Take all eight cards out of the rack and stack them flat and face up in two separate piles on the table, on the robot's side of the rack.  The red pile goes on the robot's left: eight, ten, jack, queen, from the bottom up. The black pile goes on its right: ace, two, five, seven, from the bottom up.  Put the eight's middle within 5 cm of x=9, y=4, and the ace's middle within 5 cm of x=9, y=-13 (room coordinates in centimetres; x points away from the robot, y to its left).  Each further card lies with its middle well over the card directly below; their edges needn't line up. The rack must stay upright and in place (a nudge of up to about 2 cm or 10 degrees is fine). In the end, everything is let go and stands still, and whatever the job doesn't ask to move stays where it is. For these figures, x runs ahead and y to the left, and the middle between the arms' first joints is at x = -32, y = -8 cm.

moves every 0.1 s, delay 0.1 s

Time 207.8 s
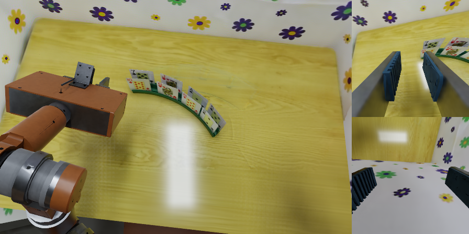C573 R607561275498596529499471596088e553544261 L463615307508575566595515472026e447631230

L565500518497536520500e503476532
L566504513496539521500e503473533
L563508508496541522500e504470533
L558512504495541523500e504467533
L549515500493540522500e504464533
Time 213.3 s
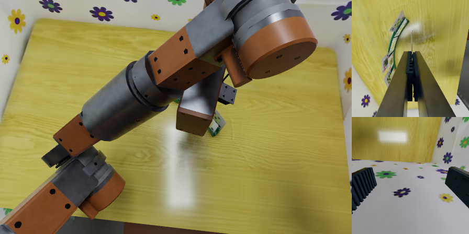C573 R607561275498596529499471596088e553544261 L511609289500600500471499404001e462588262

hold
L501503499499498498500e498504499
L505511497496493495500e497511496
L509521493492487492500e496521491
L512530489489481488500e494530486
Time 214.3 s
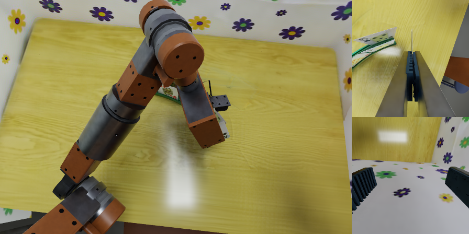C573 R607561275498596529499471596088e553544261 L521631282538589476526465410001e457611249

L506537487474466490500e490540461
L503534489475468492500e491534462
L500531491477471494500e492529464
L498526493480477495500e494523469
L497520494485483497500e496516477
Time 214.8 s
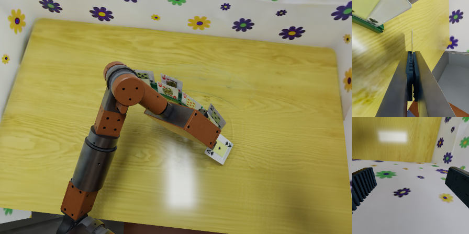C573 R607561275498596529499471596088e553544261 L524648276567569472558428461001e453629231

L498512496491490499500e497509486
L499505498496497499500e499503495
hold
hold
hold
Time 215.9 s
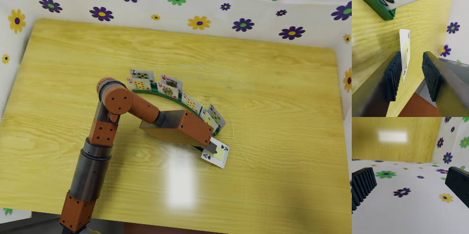C573 R607561275498596529499471596088e553544261 L522652275572564473560423478025e451632226

L490499504
L491487508502507503488
L494477511503515506488
L492472516504518506493
L489473517505518506500
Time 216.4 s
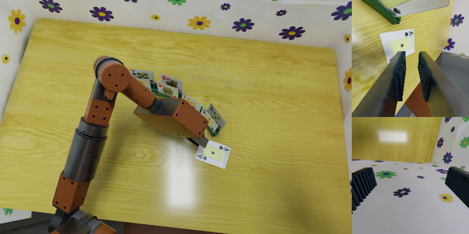C573 R607561275498596529499471596088e553544261 L518647279564568465560427468015e449626236

L488474518505517506500
L489475518505517506500
L496478517505518506500
L503481514506518505500
L505487509506518504500
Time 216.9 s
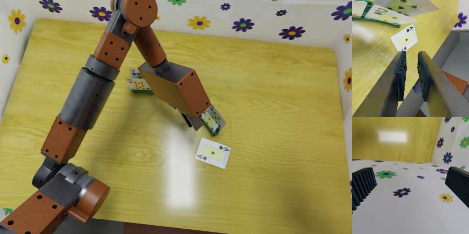C573 R607561275498596529499471596088e553544261 L513636287542578453552437442013e450605256

L505493505506517504500
L506496503507517504500
L506497503507518504500
L506497502507518504500
L507498502507518503500
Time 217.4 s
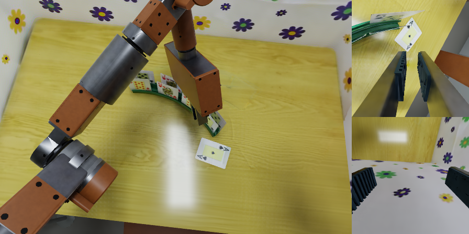C573 R607561275498596529499471596088e553544261 L516633289520586452533448421013e458589263

L507499502507517502500
L506499502506516502500
L504499501504510501500
L504499501505511500500
L505500501506514500500e505490501
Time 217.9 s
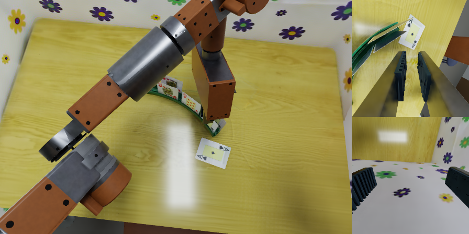C573 R607561275498596529499471596088e553544261 L519633290505591458510458410013e465580264

L503500501504510501500e503491502
L501500502505512501500
L503501502506515500500
L503501501504510500500
L502500501504511499500
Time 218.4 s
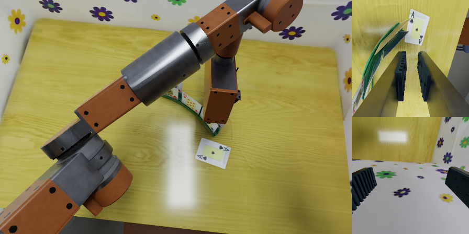C573 R607561275498596529499471596088e553544261 L520633291495594467489467406013e467578264

L502501501506516498500
L502502501507517498500
L502502501507517498500
L502502502507518498500
L502502502506518497500
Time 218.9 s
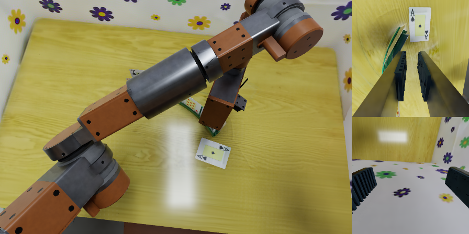C573 R607561275498596529499471596088e553544261 L522634292491598481459479411013e466581263

L501502501506518496500
L501502501506517496500e494517496
L501502502505517496500e496518495
L503503501505518495500
L501503501505518495500
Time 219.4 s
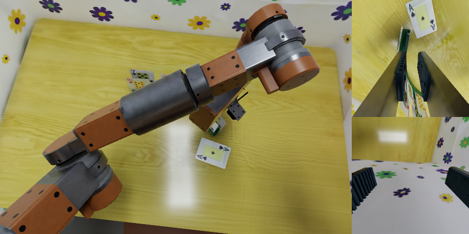C573 R607561275498596529499471596088e553544261 L523634293495600494431492428013e463587262

L500502502504517495500
L500501501502509497500e496511497
Le502508495
L501501498
hold
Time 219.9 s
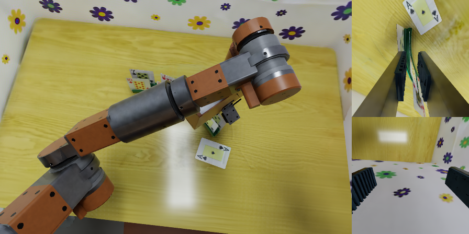C573 R607561275498596529499471596088e553544261 L523636294499600500419499442013e459591262

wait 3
L499501500
L499503499
L499504499500499500500
L499503500e505509493
L499503499e506510492
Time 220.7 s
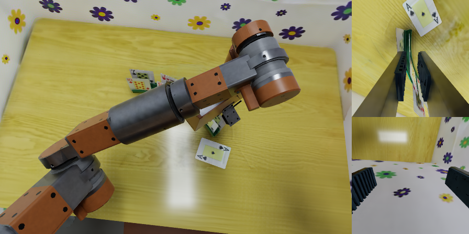C573 R607561275498596529499471596088e553544261 L523636294499600500419499442013e459592261

L501504497
L500504500
L500503500
L500503500
L500504501e504506495
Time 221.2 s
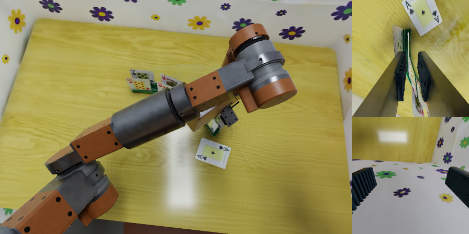C573 R607561275498596529499471596088e553544261 L523638293500600500419500441013e460595259

L500504501e505507494
L502505499
L501505499
L500504500
L500504501
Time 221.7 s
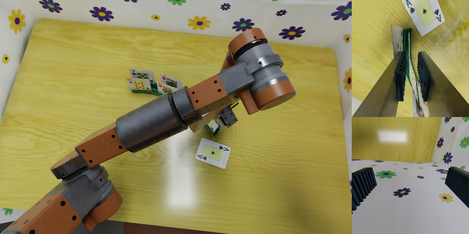C573 R607561275498596529499471596088e553544261 L523640293500600500419499441013e461597258

L500504501
L500502500
L500503500
L500504500
L499504500e503506495
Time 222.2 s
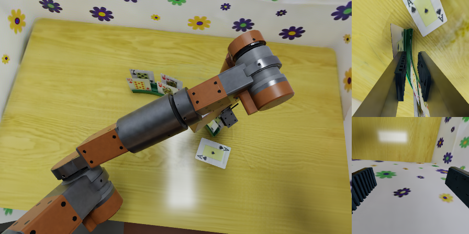C573 R607561275498596529499471596088e553544261 L523642294500600499419500441013e461598257

L500504500e503506495
L501504498
L500504500
L499504500
L499504500
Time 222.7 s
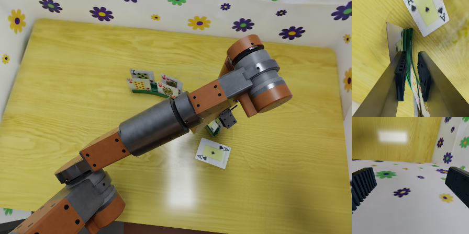C573 R607561275498596529499471596088e553544261 L523644294500600500419500441013e462599256

L500504500
L500504500
L500503500
hold
hold
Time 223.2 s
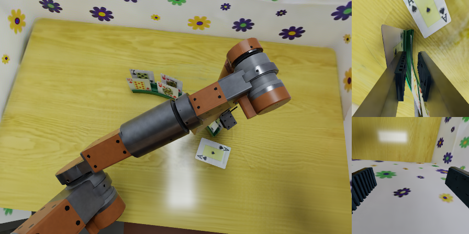C573 R607561275498596529499471596088e553544261 L524645293500600499419500441013e462600256

hold
hold
L501500501500500500494
L503500503500500500494
L502500502500500500492
L501500501500500500495
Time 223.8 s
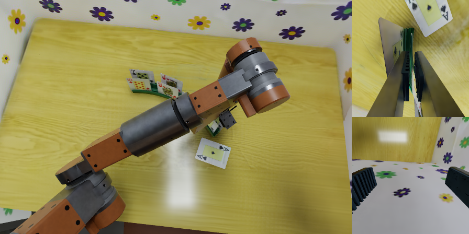C573 R607561275498596529499471596088e553544261 L523646294500600499419499441003e462600256

hold
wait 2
L500496500
L500492500
L500490500
L500490500
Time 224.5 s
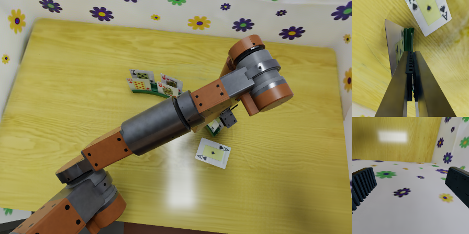C573 R607561275498596529499471596088e553544261 L524644294499600500419499442001e463599256

L500491500
L501490501
L501483501
L500476500
L497472480501491500500
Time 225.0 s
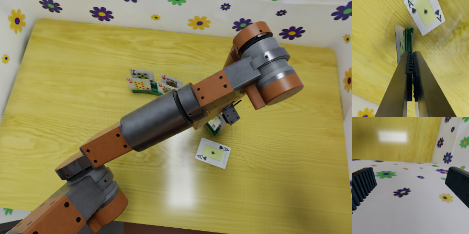C573 R607561275498596529499471596088e553544261 L524637294499600499419499442001e464596257

L494470461501483500500
L498485473500490499500
L501497493
hold
hold
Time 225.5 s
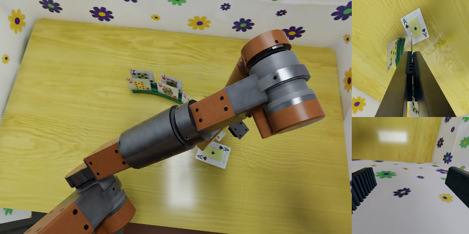C573 R607561275498596529499471596088e553544261 L523627284500600500428500430001e466599254

hold
L500501500499499500500e500501500
L501503499498496498500e499503499
L502506497497492496500e497507497
L503508495495488495500e496510496
L504510493493484494500e495512494
L504512492491481493500e494515492
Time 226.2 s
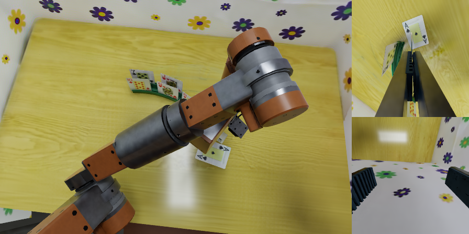C573 R607561275498596529499471596088e553544261 L524630282506600495439500420001e465602253

L504513492490479493500e493517491
L504514492488476492500e492518489
L504514491487474492500e492520487
L503514491485472493500e492520486
L503513492483471493500e491520485
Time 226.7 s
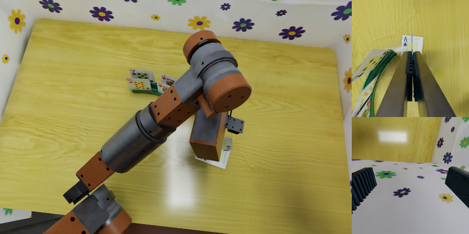C573 R607561275498596529499471596088e553544261 L526637278526595481479486403001e461611247

L502513494482471494500e491520484
L500513495482471495500e491520483
L499512495481471495500e491520482
L498511496480471496500e491519482
L497510497480473497500e491518482
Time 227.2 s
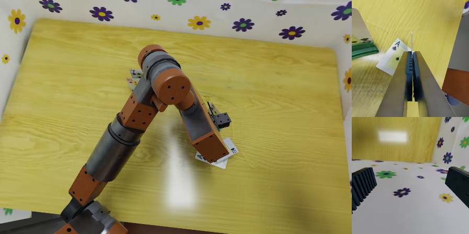C573 R607561275498596529499471596088e553544261 L527642275549583472528454416001e457621239

L496510498481475497500e492516482
L495509499481476497500e492516482
L494508500482478498500e493514483
L494508501485481498500e494512485
L495507500487484498500e495510487
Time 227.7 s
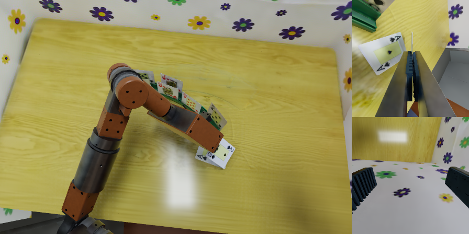C573 R607561275498596529499471596088e553544261 L525647275566570471556429456001e453629231

L495506500489487499500e496507490
L496504500492491499500e497505493
L497502500495495500500e498502497
Le500500499
hold
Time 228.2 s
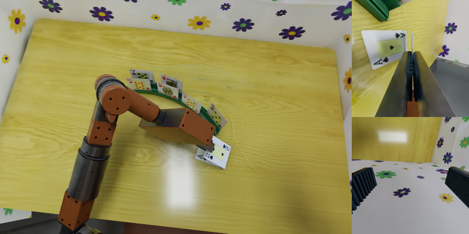C573 R607561275498596529499471596088e553544261 L523649275572565473561424477001e451632226

hold
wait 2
L500506500
L500511500
L500507500500500500524
L500502500500500500524
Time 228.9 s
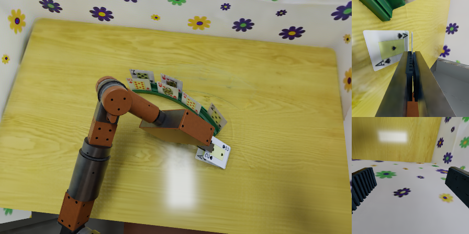C573 R607561275498596529499471596088e553544261 L523651275572564473561424478005e451633225

L498502501500500499517
L496504501
L492502502
L490499504
L495490507503503508500
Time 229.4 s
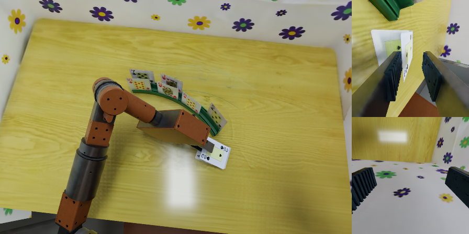C573 R607561275498596529499471596088e553544261 L521652276572564474560423478025e450632226

L501480509506506515500
L506474510507509515500
L506475511507511514500
L507476512508513513500
L507476513508514512500
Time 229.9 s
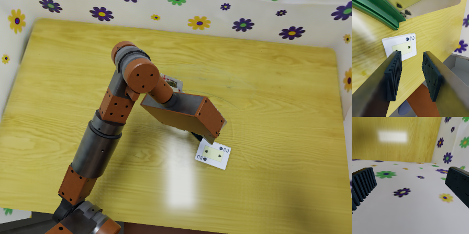C573 R607561275498596529499471596088e553544261 L521643281550582472572443461025e453621241

L507479514507515510500
L508481514507515509500
L506487511508515508500
L503493507508516508500e502472519
L502496505507517507500e500475517
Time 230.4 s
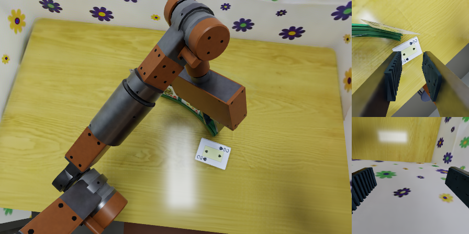C573 R607561275498596529499471596088e553544261 L524634286527593473565462434025e459603254

L501496506507517506500
L502497506507517505500
L503497506507518504500
L502498506506518503500
L502499505506517503500
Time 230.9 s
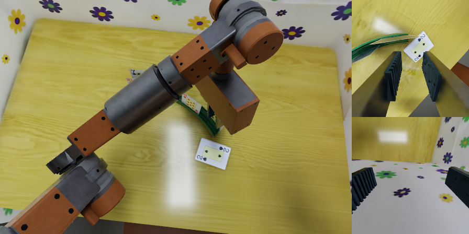C573 R607561275498596529499471596088e553544261 L525633289510597480542478412025e462592260

L502500503504510502500e498489506
L502500503503511501500e498490506
L500500505505516501500
L501500502503510501500
L501501502503510501500
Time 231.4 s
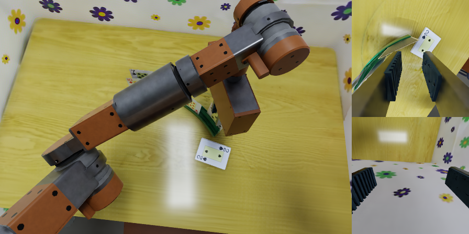C573 R607561275498596529499471596088e553544261 L526633291503599486519486403025e462587262

L501501503504516501500
L501501503504518500500
L501500503504518500500
L500501502504519500500e503504497
L501501502503519500500e504507496
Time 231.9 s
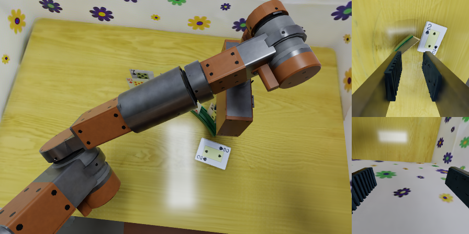C573 R607561275498596529499471596088e553544261 L526634293499600493488493401025e463585263

L502502500502518499500
L501501501502519499500
L501501502502519499500
L501502502502518499500e502505497
L500502502502519499500e503507495
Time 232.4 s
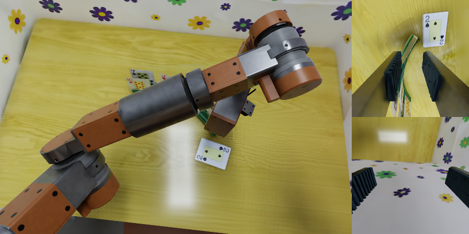C573 R607561275498596529499471596088e553544261 L527634294499600498454498411025e462586263

L501502500501519499500
L501501501500519500500
L501502502500519500500
L501501502501518500500e503504497
L500501502501518500500e504506495
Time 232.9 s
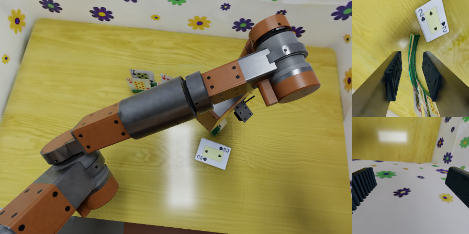C573 R607561275498596529499471596088e553544261 L528635294500600500425500434025e462587263

L502502499499511499500
hold
hold
hold
hold
L500506500500500500491
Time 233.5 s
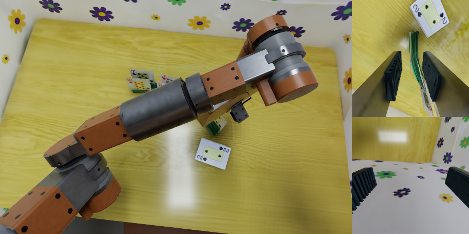C573 R607561275498596529499471596088e553544261 L528635295500600500417500444025e463589262

L501511500500499500491
L500511500500499500489
L500510500500500501492e505511492
L500506500500500501487e506508493
L502502497499500499490
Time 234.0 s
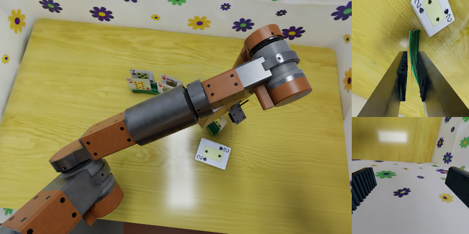C573 R607561275498596529499471596088e553544261 L528640295499600500417499444006e463591260

hold
hold
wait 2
L499496500
L500492500
L500491500
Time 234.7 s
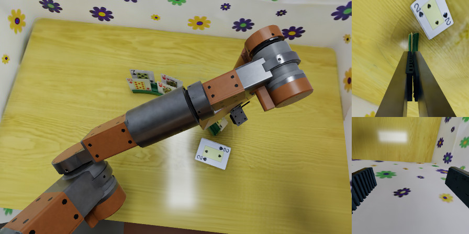C573 R607561275498596529499471596088e553544261 L528639294500600500417500444001e464592259

L500490500
L500490501
L500490501e506498498
L501483500e507495499
L502477499
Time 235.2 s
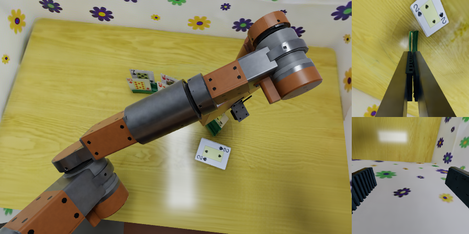C573 R607561275498596529499471596088e553544261 L528634295499600500417499444001e465590260

L496477489501492500500
L491480477501483500500
L495490484500490500500
L500498496
hold
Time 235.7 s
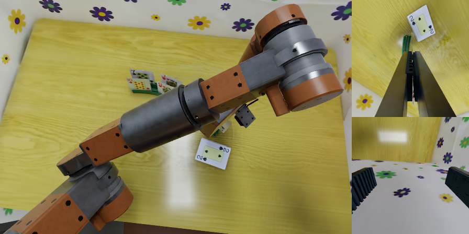C573 R607561275498596529499471596088e553544261 L525625289499600500426500432001e466591259

hold
hold
L500501499499499499500e499502500
L501503498498496498500e498504499
L502506496497492496500e497508497
L503509494495488495500e496513495
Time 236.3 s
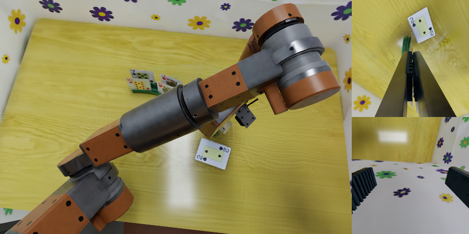C573 R607561275498596529499471596088e553544261 L526625288501600499429500429001e466592258

L504512492493484494500e495516494
L504513490491481492500e493519492
L504515490489479492500e492522490
L504516489487476492500e492523488
L503516489486474492500e491525486
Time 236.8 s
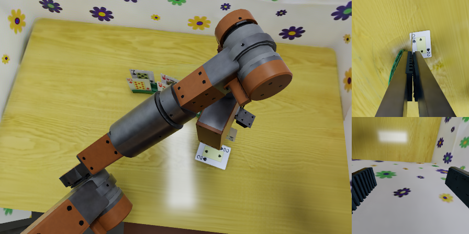C573 R607561275498596529499471596088e553544261 L529632283517598486457495410001e463601254

L502516490485472493500e490526485
L501516490483471493500e490527483
L500516490482470494500e490527481
L498515492481470495500e490526480
L497514493480470495500e490525479
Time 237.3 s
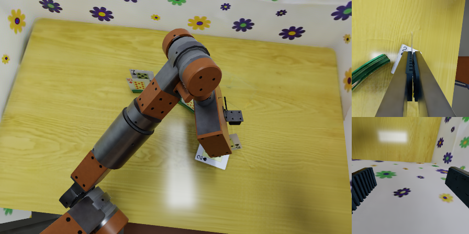C573 R607561275498596529499471596088e553544261 L530639278540588474507468405001e458614245

L495515494480471496500e490524478
L494515495480472497500e490522478
L493513496480474497500e491520479
L491512496481476498500e492518479
L491512497482478499500e492516480
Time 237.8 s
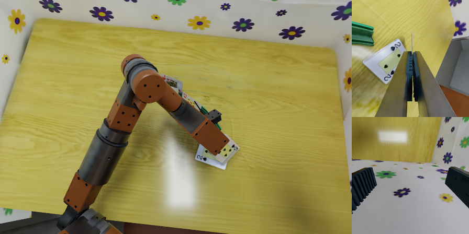C573 R607561275498596529499471596088e553544261 L527646276561574470547437439001e454626235

L491511498484481499500e493514482
L492509499486484499500e494512484
L493507499489487499500e495509487
L494506499492490499500e496507490
L497504499495494499500e498504494
